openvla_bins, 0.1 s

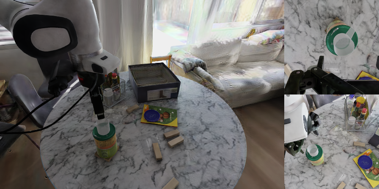R -146 53 538, 1 81 59, -32 -56 77, 90. Camera 592, 1 -82 -58

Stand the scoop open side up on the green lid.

128 128 128 127 127 129 255
